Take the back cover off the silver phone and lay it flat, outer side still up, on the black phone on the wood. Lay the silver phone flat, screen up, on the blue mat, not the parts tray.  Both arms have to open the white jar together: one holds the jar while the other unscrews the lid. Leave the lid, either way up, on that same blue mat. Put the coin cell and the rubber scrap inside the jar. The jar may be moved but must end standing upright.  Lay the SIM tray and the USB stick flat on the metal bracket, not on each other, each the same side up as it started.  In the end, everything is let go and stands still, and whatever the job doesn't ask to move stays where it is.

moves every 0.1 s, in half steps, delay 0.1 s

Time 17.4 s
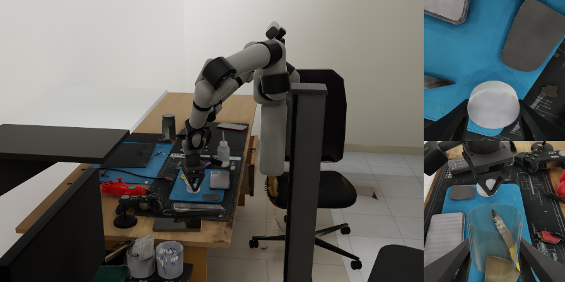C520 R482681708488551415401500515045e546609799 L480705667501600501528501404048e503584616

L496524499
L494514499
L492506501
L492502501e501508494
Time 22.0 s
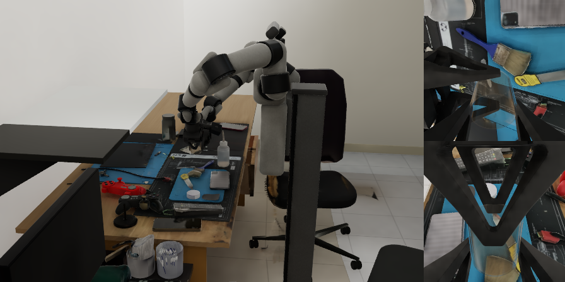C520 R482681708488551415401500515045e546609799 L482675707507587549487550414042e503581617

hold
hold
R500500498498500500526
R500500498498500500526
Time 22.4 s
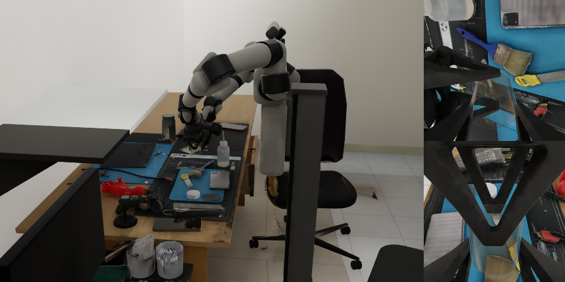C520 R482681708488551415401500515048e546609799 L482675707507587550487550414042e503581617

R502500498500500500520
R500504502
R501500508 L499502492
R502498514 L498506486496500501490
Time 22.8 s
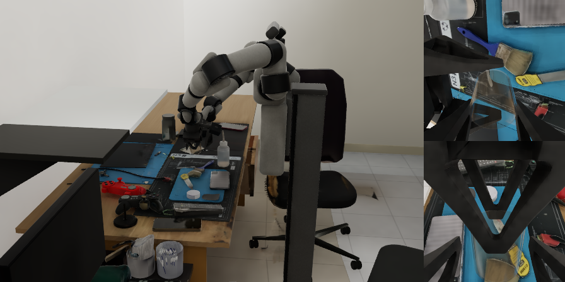C520 R482680707488550414401500514070e547609799 L482675707507586550487550415042e503581617

R504490526 L489514463486500502490
R503480536 L479522440476500504490
R495482551508500499500 L463534416462500506490
R485484563514502498500 L456542405454500507490
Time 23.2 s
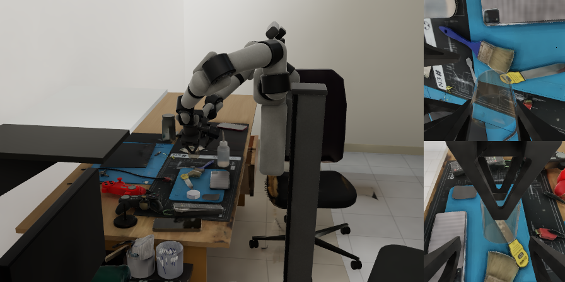C520 R483678712488550414401501515070e548605799 L479679699506591540487540410042e503580618

R461496577524504498460 L457558411453500507490
R446510587536506495460 L464570422456502504490
R431522593542508494470 L473570441466502503490
R426524588544506494491 L485568454474502502490
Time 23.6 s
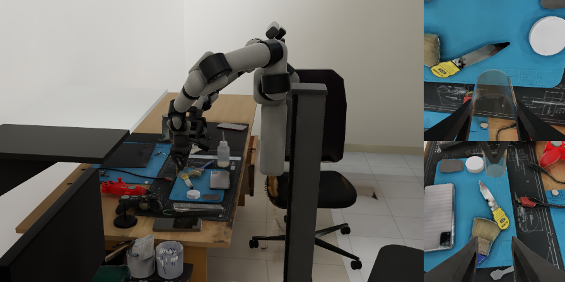C520 R475678728487566426402501518029e549599799 L469691682500599510486510401042e500581621

R426532586545506491500 L498552476484502500490
R425534584543506492500 L498536488492500501490
R425538582543506492500 L499520496
R425542580543506492500 L499514496
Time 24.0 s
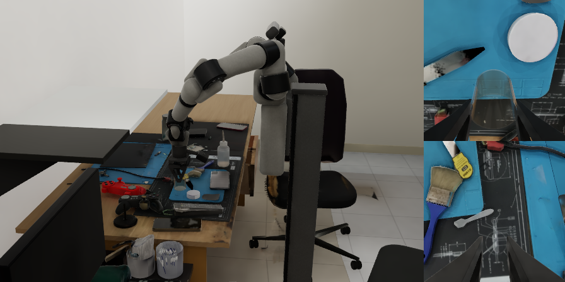C520 R460686746489587451403501523024e540602797 L468700677500600501485501401042e497586624

R426544576541506490500 L502506498
R428546573539506490500 L502502498
R430550571537504490500
R433552568537504490500
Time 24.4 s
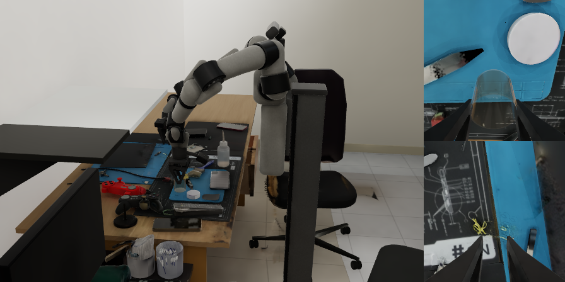C520 R446697764494598480404500528024e528608791 L468701677500600501486501401042e496587624

R447546550529506492500
R458540532519504493500
R474526518512502496500
R489518508
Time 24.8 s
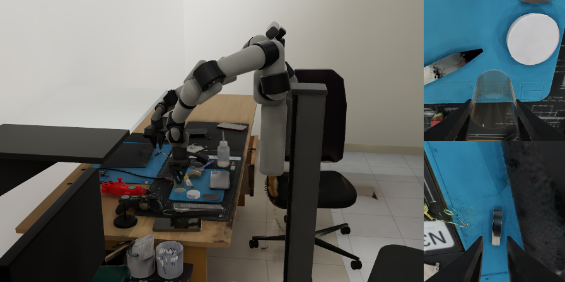C520 R436705775499600499405499531024e517615783 L468701677500600501486500401042e496587624

R500512502
R505508503
R503504504
R503502504
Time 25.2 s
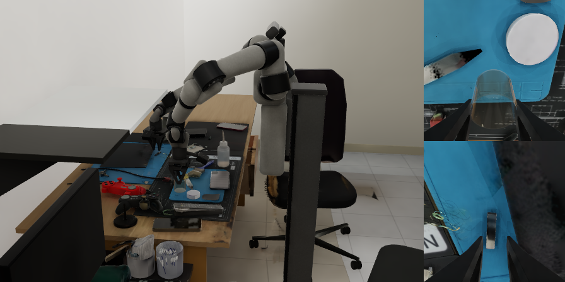C520 R435707775499600500405499531024e515616781 L468701677499600500486500401042e496587624

R503502504
R503502504
R503502504
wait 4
L500500500500500500516
L500500500500500500516
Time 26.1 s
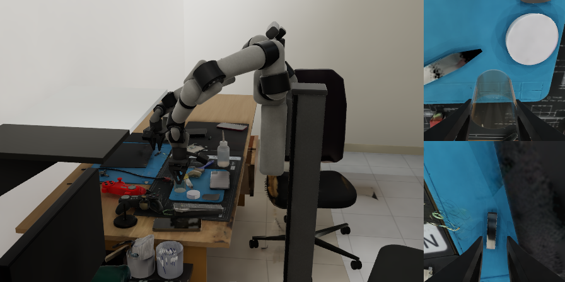C520 R435707775499600500405499531024e515616781 L468701677499600500486500401043e496587624

L500502498500500500512
hold
L500494500
L500488500
L504478497500506498500
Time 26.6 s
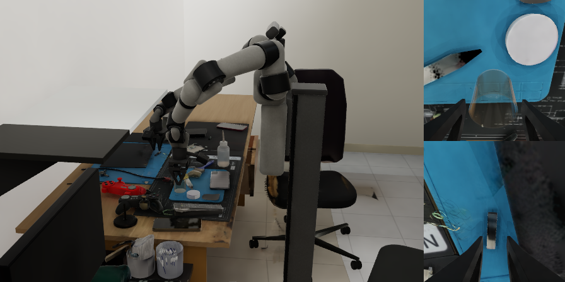C520 R436707775499600500405499531024e515616781 L468701677499600500486500401056e496587624

L507468493500510500500
L515468478502524500479
L523472464502540500479
L531488451500552498490
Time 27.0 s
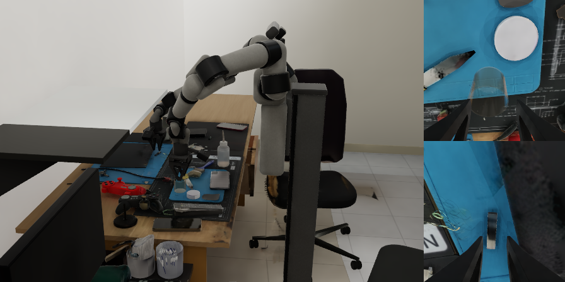C520 R436707775499600500405499531024e515616781 L469696674499600500473499404039e499583623

L537496448500560498500
L542512445502564498500
L542520443502564498500
L540530444500562498500
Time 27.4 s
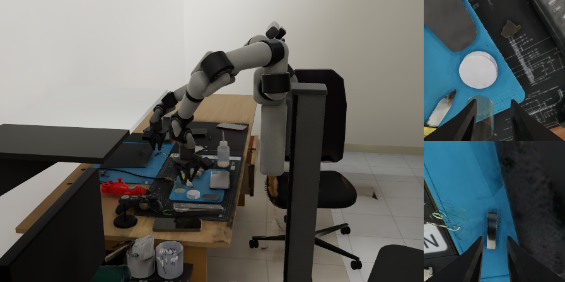C520 R436707775499600500405499531024e515616781 L476697662498600500434499425034e502580620

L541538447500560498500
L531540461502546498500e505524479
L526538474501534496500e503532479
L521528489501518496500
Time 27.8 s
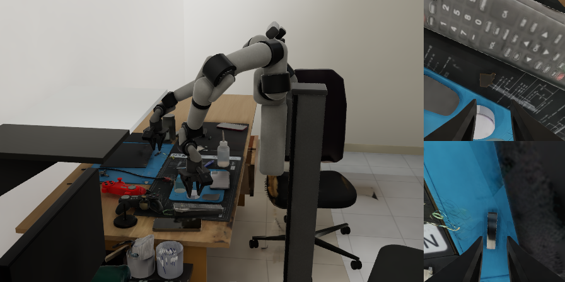C520 R436707775499600500405499531024e515616781 L482705651497600499410497456034e504582617

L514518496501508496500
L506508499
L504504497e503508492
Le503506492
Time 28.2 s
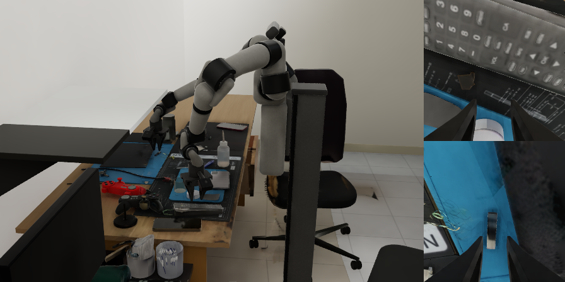C520 R436707775499600500405499531024e515616781 L484708650498600500407498462034e503585616

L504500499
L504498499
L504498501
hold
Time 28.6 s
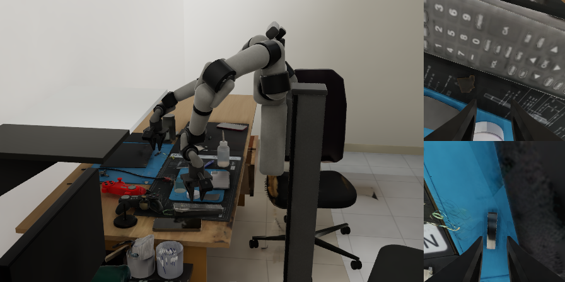C520 R436707775500600500405499531024e515616781 L484708650499600499407499462034e504586616

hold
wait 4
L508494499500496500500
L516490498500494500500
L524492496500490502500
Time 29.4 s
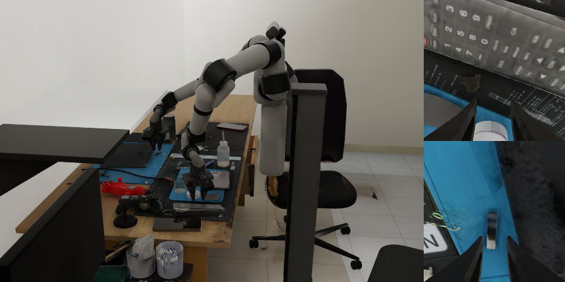C520 R436707775500600500405499531024e515616781 L486708650501600500408501461034e504585615

L527496494499486504500
L527504494498488502500e519512475
L521512495498492500500e513520476
L509512495
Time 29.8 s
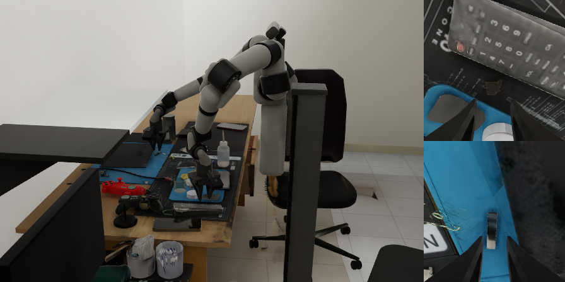C520 R436707775500600500405499531024e515616781 L491707650500600500411500454034e507585611

L505506493
L495500497
L493500497
L494500499
L496500499
L496500499
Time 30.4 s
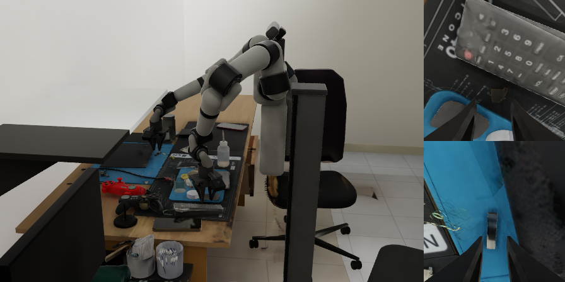C520 R436707775500600500405499531024e515616781 L493708650501600500412500453034e508587610

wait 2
R500504500 L498502500
R502506500500502500500 L498506500500498500500
R504512501500506500500 L496512499
R504518499500508500500 L496516499500496500500
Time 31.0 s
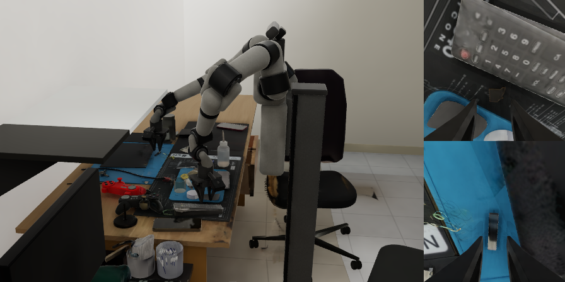C520 R436708775500600500405500532024e515617781 L492709650500600500412500453034e508587610

R504520497500506500500 L497518496
R502518498 L496518503
R498512500 L496514503502496500500e499518494
R496508501 L496510503e501514494
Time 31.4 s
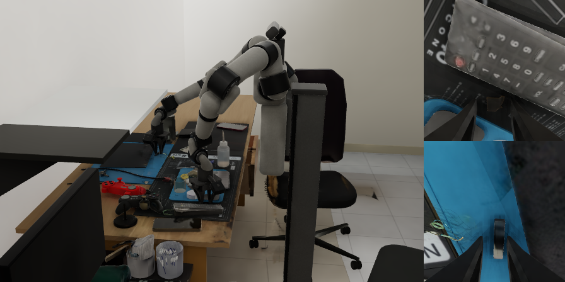C520 R438711775501600500406501534024e515618781 L492712649500600499413500451034e507590610

R494504499 L500508500
R498506500 L500508498
R498506500500502502495 L500508498500500502495
R498506500500502502495 L498508498500500502495
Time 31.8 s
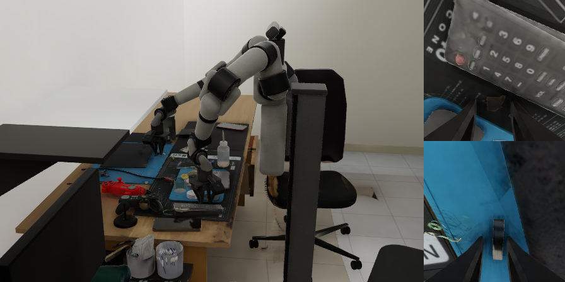C520 R437712775501600500406501535023e515619780 L492712649500600499413500450034e507591609

R498506498500500502494 L498508500500500502494
R500506498500500500494 L498506500500500502494
R502504498500500500494 L498506498500500502494
R502504498500500500495 L498504498500500502494
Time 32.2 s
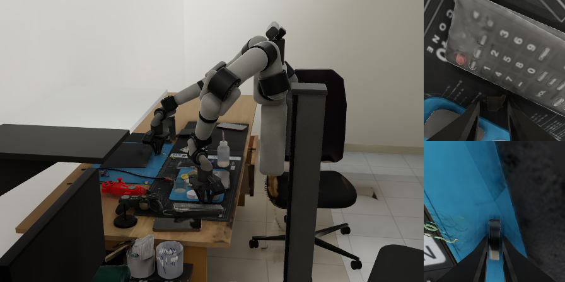C520 R436712775500600500407500536014e515619780 L492712650500600500413500451027e507591609

R502504498500500500495 L497504496500500500494
R504504499500500500495 L498504498500500502495
R504502497500500500495 L497504496500498500494
R504504499500500498495 L495504497500498502494
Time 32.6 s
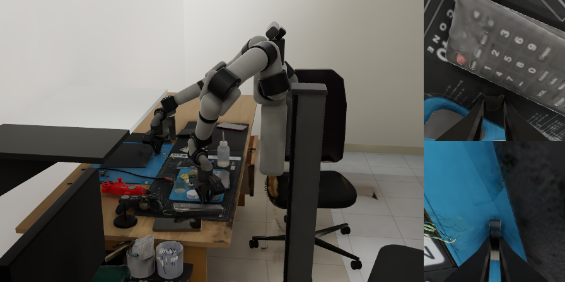C520 R436712775499600500407499536009e515619780 L492712650500600500413500451019e507591609

R504504497500500498495 L497504496500500500494
R502502500500500500507 L498504498500500500494
L497504496500500502495
R504502499 L497504496500500502495
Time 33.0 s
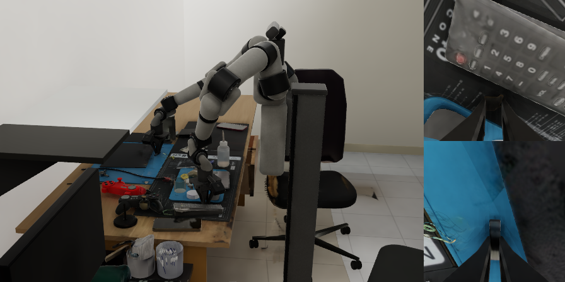C520 R436712775499600500407499536009e515619780 L492712650500600500413500451016e507591609

R504496499 L496498499500498502507
R502490498 L494492499
R508472501 L492476503
R515454504500504500500 L493460507
